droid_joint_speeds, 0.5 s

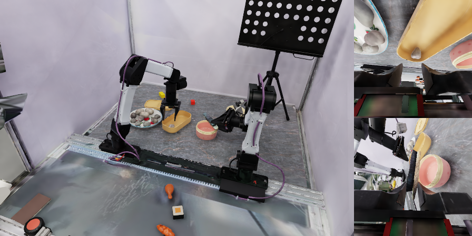R joints 4 91 20 44 -65 41, 246 -119 104, 30 94 -18, 33 -28 -90, 32. L joints -28 111 82 -69 4 -42, 247 128 78, -14 -1 -99, 22 -97 -3, 55. Camera -778 -256 817, 79 26 -56, 32 -95 0

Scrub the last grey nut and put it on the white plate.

[0.00, 0.00, 0.00, 0.00, 0.00, 0.00, 1.00, -0.01, 0.00, -0.01, 0.02, 0.00, 0.01, 0.34]
